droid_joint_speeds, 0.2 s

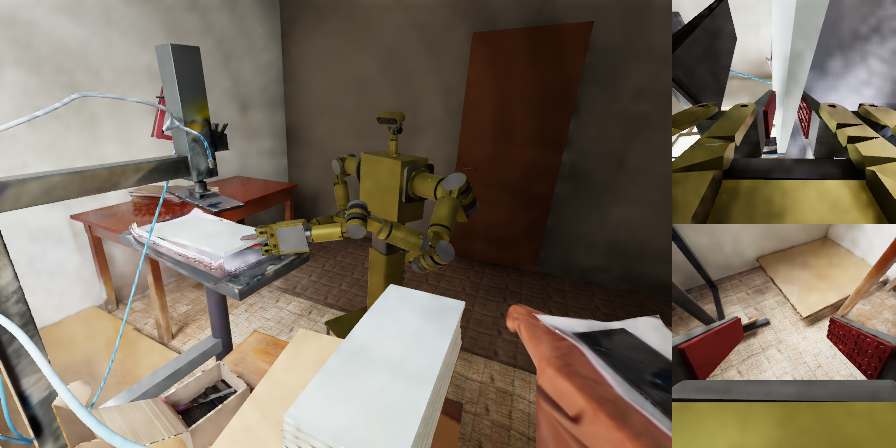R joints -101 90 -106 101 -20 -44 -157, 572 -424 -103, 75 -1 -66, -1 -100 0, 83. L joints -141 -66 123 -79 -70 39 114, 791 256 372, 71 -67 -20, -16 13 -98, 23. Torso joints 161. Base. Camera 1041 1196 774, -49 -80 -34, -85 52 0

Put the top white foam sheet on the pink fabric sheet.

[0.00, 0.00, 0.00, 0.00, 0.00, 0.00, 0.00, 0.00, -0.42, 0.02, 0.29, 0.19, 0.17, 0.48, -0.39, 0.58, 0.000, 0.000, 0.000, 0.00]
